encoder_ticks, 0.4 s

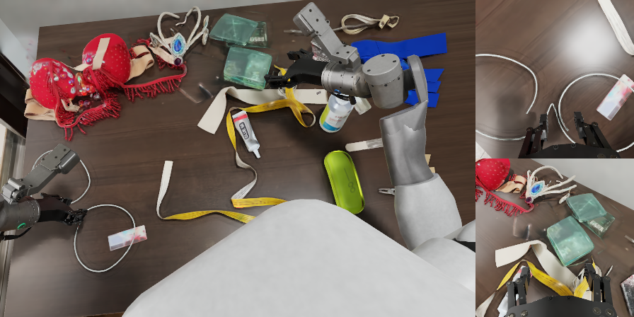R joints -7 16 22 -115 -10 54 48, 465 -322 183, 77 22 -59, 28 -96 0, 72. L joints -53 51 66 -88 -21 51 -51, 457 207 79, 14 -31 -94, -89 -45 1, 37. Camera 100 15 874, 31 -19 -93, -53 -85 0
1971,2231,2303,735,1932,2664,2594,72,1448,2624,2801,1041,1806,2631,1470,37

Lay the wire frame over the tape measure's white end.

1971,2231,2303,735,1932,2664,2594,72,1478,2601,2808,1082,1811,2593,1498,36
